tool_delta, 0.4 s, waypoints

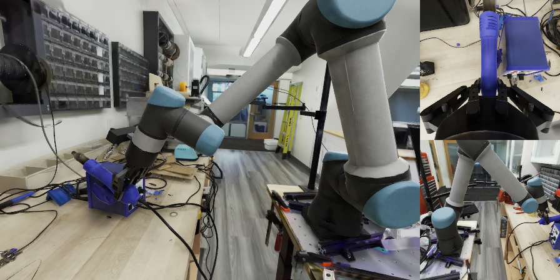R -220 254 487, -43 89 12, 27 0 96, 36. Camera 375, 1 20 98, 100 -6 0

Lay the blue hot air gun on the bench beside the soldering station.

R510475480500501500464
